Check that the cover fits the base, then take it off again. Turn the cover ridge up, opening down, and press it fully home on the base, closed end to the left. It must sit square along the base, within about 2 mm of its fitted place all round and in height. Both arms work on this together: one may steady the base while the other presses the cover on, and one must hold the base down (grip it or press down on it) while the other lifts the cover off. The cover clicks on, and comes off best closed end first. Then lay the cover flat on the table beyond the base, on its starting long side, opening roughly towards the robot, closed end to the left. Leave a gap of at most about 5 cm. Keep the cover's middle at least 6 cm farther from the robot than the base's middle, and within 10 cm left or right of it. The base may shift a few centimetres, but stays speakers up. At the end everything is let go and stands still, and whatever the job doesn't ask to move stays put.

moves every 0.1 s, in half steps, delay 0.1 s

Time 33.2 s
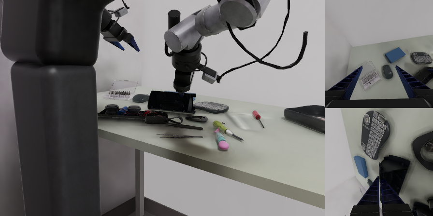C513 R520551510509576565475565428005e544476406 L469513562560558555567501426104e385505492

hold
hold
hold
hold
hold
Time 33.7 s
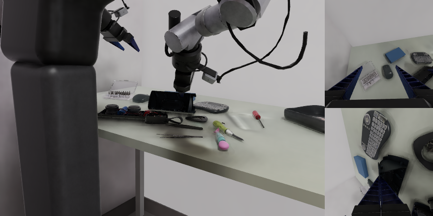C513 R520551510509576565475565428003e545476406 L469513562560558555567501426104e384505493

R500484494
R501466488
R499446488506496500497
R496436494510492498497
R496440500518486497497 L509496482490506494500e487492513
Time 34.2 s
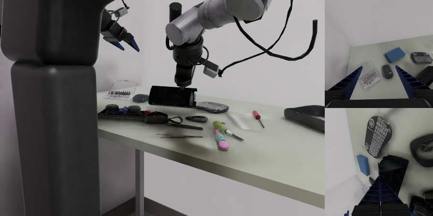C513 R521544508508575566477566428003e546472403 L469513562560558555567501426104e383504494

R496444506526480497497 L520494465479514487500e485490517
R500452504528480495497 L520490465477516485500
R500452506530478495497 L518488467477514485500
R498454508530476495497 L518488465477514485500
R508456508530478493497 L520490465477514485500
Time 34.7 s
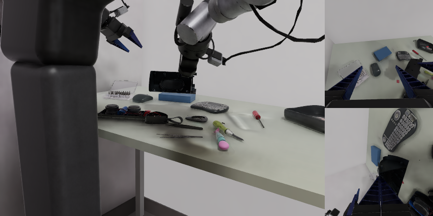C513 R520530510496556583492582444003e548467393 L475511552573559535556478420104e381503496

R508456506530478493497 L520492465477514485500
R506456506530478495497 L520490465477514485500
R508456508530478495497 L520490465475514483500
R508456508530478493497 L522490465475516483500
R508456508530478493497 L522490465475514485500
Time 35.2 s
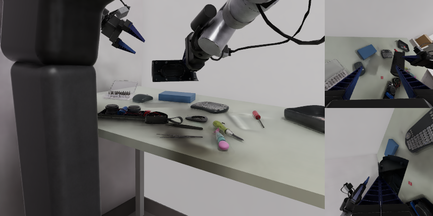C513 R520519512480532593506595469003e546467387 L480509541585552510539452421104e382503497

R506456508530478495497 L522490465477514485500
R508454508530478495497 L522490461477516483500
R508454510530478493497 L522492463475516485500
R509452512532478494497 L522492463475514485500
R508452510532478494497 L522490463475514485500e508500504
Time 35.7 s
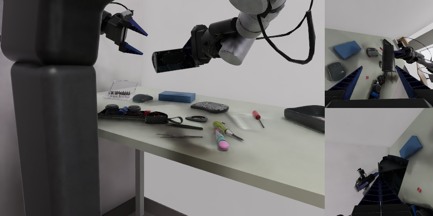C513 R520507513460507591514599498003e545471391 L486506531591539487519431430104e385504497

R508452510530478493497 L522490461475516485500e506500506
R508452510530478493497 L522492461475516485500
R495458516526482495497 L522492459475516483500
R483464519522486497497 L522492459475516485500
R467472518514490499497 L515496477484510491500e504498508
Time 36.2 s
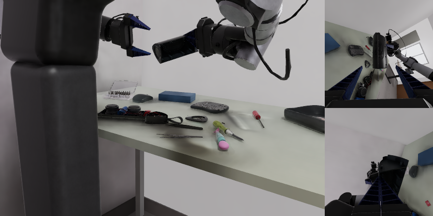C513 R519496516444487582517595527003e544476403 L491503520592520467499415447104e388504497

R465482518506496498497 L506500494e489494511
R463486514
R465488512
R474490509
R480494507
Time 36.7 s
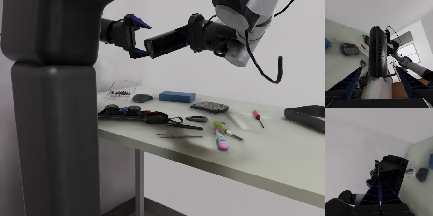C513 R512493520441484579517593531003e544477406 L493503518592516463495413451104e389504498

R482494505 Le488494507
R484496505 Le486494509
R484494503
R484496503
R484496503
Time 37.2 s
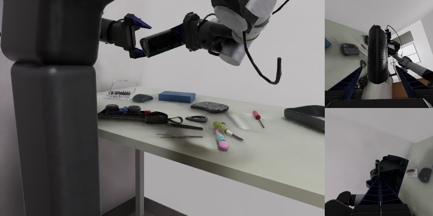C513 R508492521441484579517593531003e543478407 L493503518592516463495413451104e387503499

R490498502
R494496500
hold
hold
hold
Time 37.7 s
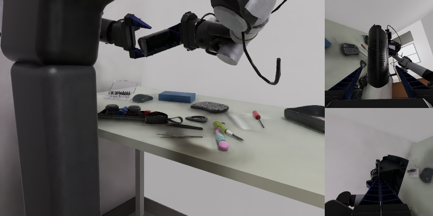C513 R507492522441484579517593532003e543478407 L493503518592516463495413451104e387503499

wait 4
R482498503498502502497 L500500500500500500483
R466494506498504502497 L500500500500500500483
R472492501 L500500500500500500489
R490496500
L500500500500500500460
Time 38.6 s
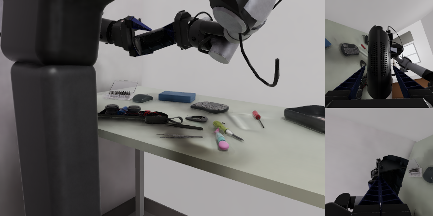C513 R502491522442484580516594530003e543479405 L493503518592516463495413451087e387503499

L500500500500500500460
L500500500500500500460
L500500500500500500460
L500500500500500500460
L500500500500500500460
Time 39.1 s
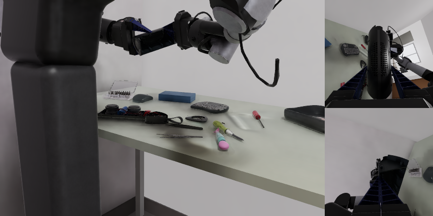C513 R502491522442484580516594530003e543479405 L493503518592516463495413451073e387503499

R502500500500500500521
R502500500500500500521
R500500500500500500516
hold
hold
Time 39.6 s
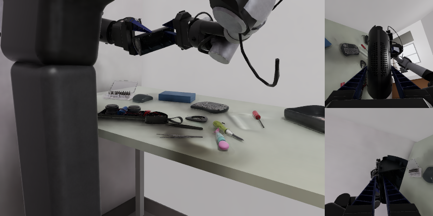C513 R502491522442484580516594530023e543478405 L493503518592516463495413451073e387503499

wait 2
R513506479
R528510457
R529522447500496494476
R521528449505490486476
R500536464507486478489 L494510496504498502490
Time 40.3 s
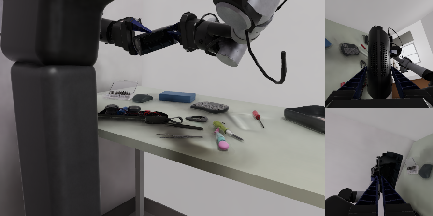C513 R506493514439485578518593533006e543477401 L493503518592516463495413451073e387503499

R481542479509482474500 L488520493508498504490
R471538487511478473500 L486526491512498505490
R471538487509478470500 L486528491512496505490
R473540487509478470500 L481532489514496507490e469498480
R473540485511476473500 L477534489516496507490e465498478
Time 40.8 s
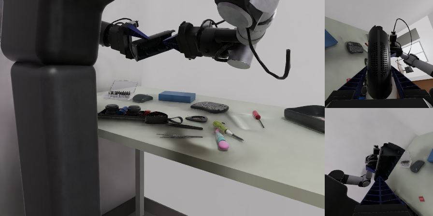C513 R501503508424495565533583545000e544476407 L490509517592522467500417444073e383504495

R477544483511476473500 L475536489516496507490
R479544483509476472500 L475536487516496507490
R481544481509476472500 L475534487518498507490
R481542481511476473500 L475532487518498507490
R483544481509476472500 L473528489518498507490
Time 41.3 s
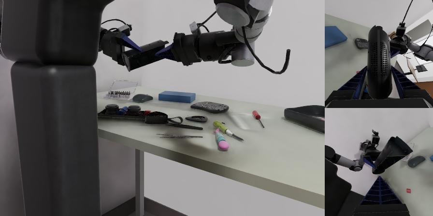C513 R495514503412511547541568561000e545475415 L483519514591533474507427432073e375503489

R485544479509474472500 L471526489518498507490
R491544480509474472500 L470524491518498507490
R495544478509474474500 L473524489518498507490
R497544478509474474500 L473522489518498507490
R497546478509474474500 L471520487518500507490
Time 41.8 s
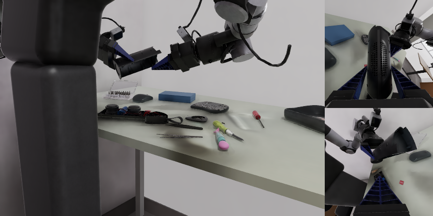C513 R492526498409530527539551577000e544472423 L476526512589542482512440421073e368501481

R499544478509474474500 L471518489518500507490
R501544476507474472500e505474528 L473516489518500507490
R507542476507472472500e505472528 L473514489516500507490
R511538479507472474500 L475512489514500507490
R507524486505484486500 L484506493510500504490
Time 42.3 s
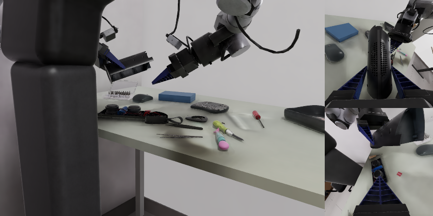C513 R493537492414550509530536589000e545468429 L468530509586550489516454413073e362498474

R507520488503488488500 L490502496508500502490
R509522486503486486500 L490502498508500500490
R506518490505486488500 L490504496506500502490
R502516492504488490500e501482514 L492504496
R500510494502492494500e503482512 L496500496502500500490
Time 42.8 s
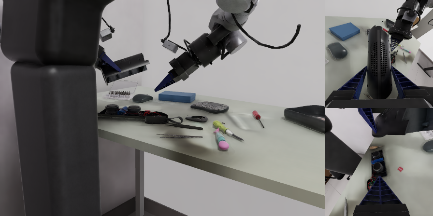C513 R495543489419559501522529593000e544466432 L465532508584553492517460410073e360497470

R504508494500494492500 L496500498504500500490
R506512494500494492500 L496500498506502502490
R504512492502492492500 L494502498
R502512492502492492500 L492502498504500500490
R500508496502494494500 L494502498
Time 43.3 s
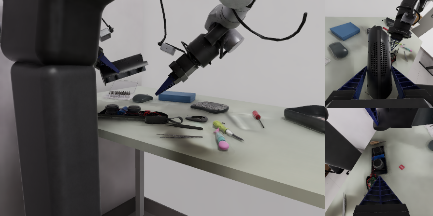C513 R495545487424564496518527595000e545464434 L464532507584554493517463409073e359496469

hold
hold
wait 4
L500510490508506504490
L499520480514514509490
L500528468517520513490
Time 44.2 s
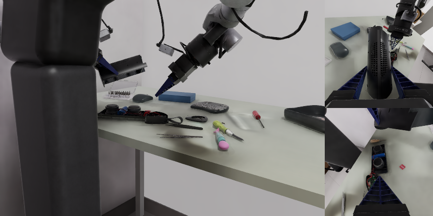C513 R496546487425566496517526595000e545463434 L463534506582556494515467407073e358495468

L500534464521524515490
L502534458521526515490
L502536458521526515490
L502534458521528515490
L502532462519526513490
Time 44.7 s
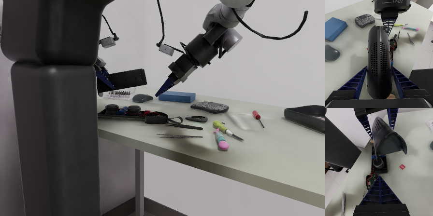C513 R496546487425566496517526595000e545463434 L463543497572569490498487401073e359496469

L501520476514516509490
L501518480508510508490
L501520482508508508490
L503518482506508508490
L501516484504506508490
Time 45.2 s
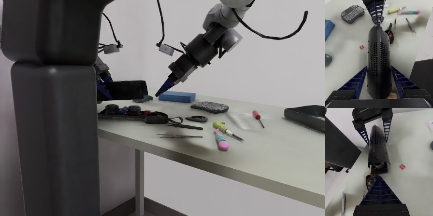C513 R496546487425566496517526595000e545463434 L463549491564576489486498401073e362498470

L502510490504504504490
L500510492502502504490
L500512494502500506490
L500512492500500506490
L500512490500502506490
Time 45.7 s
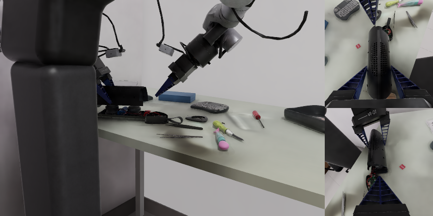C513 R496546487425566496517526595000e545463434 L463552489560579490484500401073e364499470

L500512494502502506490
L502506496
hold
hold
hold
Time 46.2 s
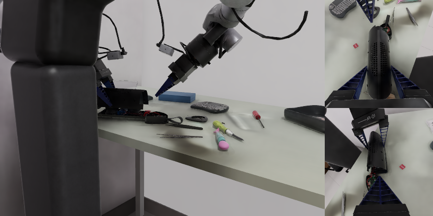C513 R496546487425566496517526595000e545463434 L463553488557581490483500402073e365500470

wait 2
R498506498 L502506500
R496512498 L502510500
R492516496 L502514502
R492520496 L502514502
R492520496 L500514500
R492518496 L498514498
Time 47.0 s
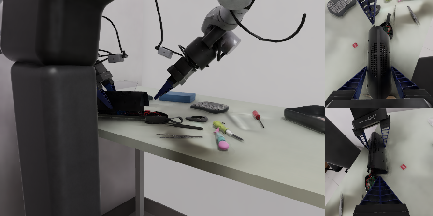C513 R494549487425566496517525595000e544465434 L464556488558581490483500401073e366500470

R494518496 L498514500
R494518496 L498514500
R494518496 L496514498
R492518496 L496514498
R496512498 L496510498
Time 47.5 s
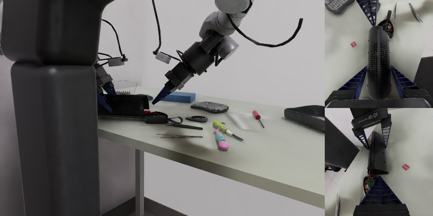C513 R493553486425566496517525595000e543467435 L464559488558581490483500402073e366500469

R496510498e496500508 L494510498
R496512498 L494512498
R496512498 L492512496
R496512500 L492510496
R496514498 L492510498
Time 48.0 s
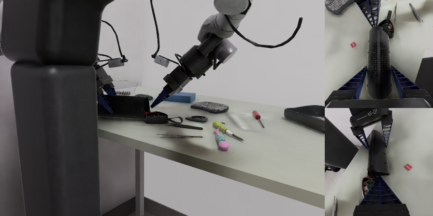C513 R492555486425566496517525595000e542468435 L465559488559580490483500401073e365500469

R496512496 L492510498
R498508498 L490510498
R498504500 L490510498
L492510496
L492510496
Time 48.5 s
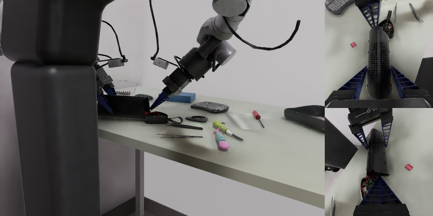C513 R491557485425566496517525595000e541469436 L465559488559580490483500401073e365500469

L490510498
L490510498
L492510498
L492510498
R496506500 L490510498
R492510500 L490510498
R490512498 L492510498
R490514498 L492510498
R488514497 L490508496
R488514499 L490508496
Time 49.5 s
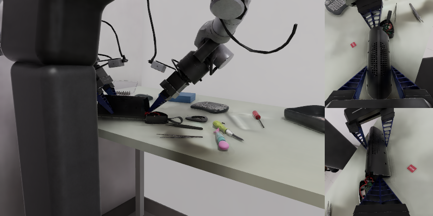C513 R489560485425566496517525595000e540470436 L465559488559580490483500401073e365500469

R490514500 L492508498
R492512500 L492508498
R494508498 L490508498
R496506498 L490508498
R498508498 L492508498
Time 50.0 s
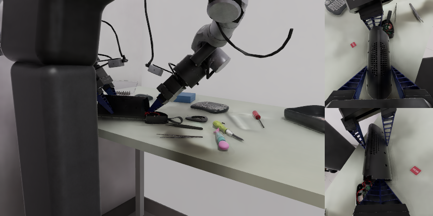C513 R487563485425566496517526595000e539472437 L465559488559580490483500401073e365500469

R498508500 L492508498
R500510498 L490508498
R500512498 L490508496
R500514496 L492508496
R500514496 L492508498
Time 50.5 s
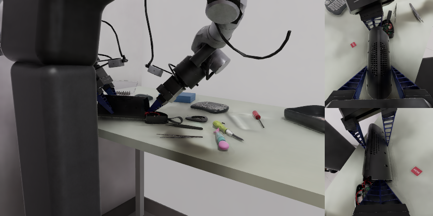C513 R486563485424565495516526595000e538473437 L465559488559580490483500401073e366500469

R500514496 L490508498
R500514496 L490508496
R500514496 L492508496
R500514496 L492508498
R500514496 L492508498
R500514496 L490508496
R500514496 L490508496
R500514496 L492506498
R500514496 L494504498500500504490
R500514496 L494502498
R500514496 L496500498500500506490
R500514496 L498498498
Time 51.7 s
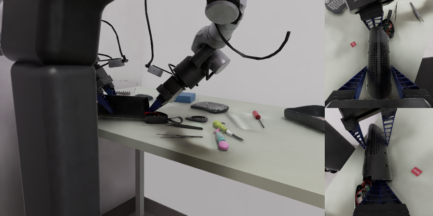C513 R486563485424565495516526595000e538473437 L464559488557581491483500401073e366500469

R502514496 L500496498
R502514496 L502494498502502502490
R504514494 L504494498502502504490
R504514494 L504492498e503504516
R504514494 L504492498500500502490e501502516
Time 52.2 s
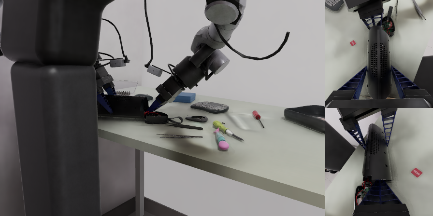C513 R486563485424565495516526595000e538473437 L464559488554584491483500401073e368502470

R504514494 L504492498
R504514494 L506492498
R504514494 L504492498502500502490
R504514494 L504492498
R504514494 L506492498500502502490
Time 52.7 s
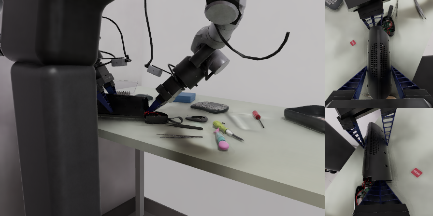C513 R486563485424565495516526595000e538473437 L464558488551585492484500401073e369502472

R504514494 L506492498e505502516
R504514494 L506490498500500502490e509504518
R504514494 L508488498502500504490
R504514494 L508486498504502506490
R504514494 L508486496502502508490
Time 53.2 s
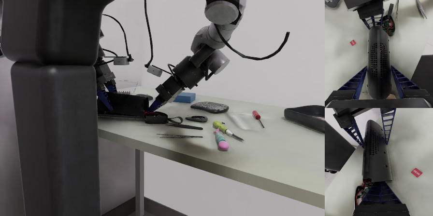C513 R486563485424565495516526595000e538473437 L464557488547588492483500401073e372503474

R504514494 L508490496
R506514494 L508494498e503500512
R504514494 L506496498e496498510
R504514494 L506496498
R504514494 L508496496
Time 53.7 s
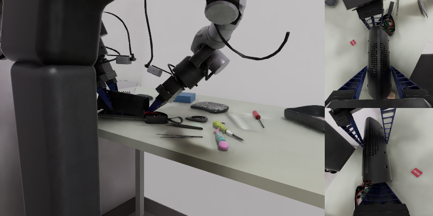C513 R486563485424565496516526595000e538473437 L464556488544590493483500401073e375505477

R504514494 L508496496
R504514494 L506496498
R504514494 L506496498
R504510496 L504494498
R502508496 L502492500
R502508496 L498490500
R504508496 L494490502
R504508496 L496484500
R502510496 L494480504500500496490e485494515
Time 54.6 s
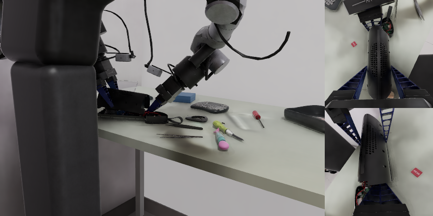C513 R486563485424565496517526595000e538473437 L464554488545589492483500402073e374504477

R502510496 L496476504e483492515
R504508496 L496478506500500496490
R512492495500500500500 L500478502
R520476495 L498478504
R537462484500500500524 L506478508494496500490
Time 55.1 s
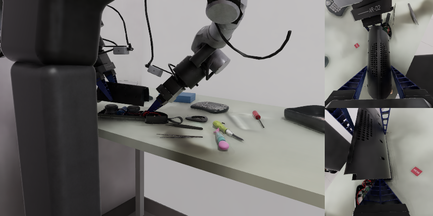C513 R487563485425565496517526595000e539472436 L464548488548587491482500402073e373504480

R543452478500500502524 L515478515486492497490
R535466482500500502517 L511488517490492498490e511500531
R527466487500504506500 L515490521484490497490e506498534
R531456487496510510500 L523486521474488495490
R526450503491518516500 L528478533472484491490
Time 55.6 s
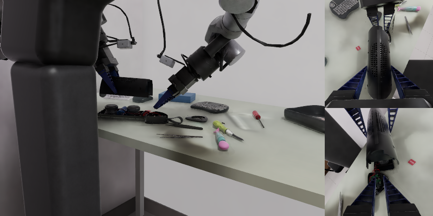C513 R496553480423563497519528594023e544467431 L468544490551584482488487402073e376504485

R505450520491524522500 L528476531472484491490
R499452530489526523500 L528474533472484491490e512498533
R498452532487526523500 L528470531473484489490e508496534
R500448536487528523500 L526470533475486489490
R502448534489528523500e504494500 L528468531475486489490
